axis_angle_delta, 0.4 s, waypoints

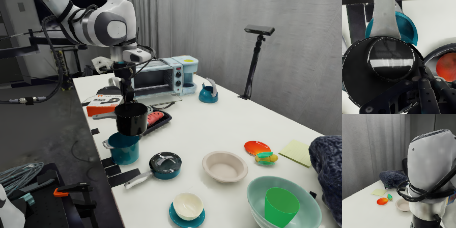R 404 249 183, -5 -3 -100, 4 100 -3, 4. Camera 237 -435 519, 40 78 -47, 89 -45 0

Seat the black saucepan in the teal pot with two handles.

position: -2.7 -0.1 -0.8; rotation: -0.40 0.76 0.51 0.1; gripper: 0.0
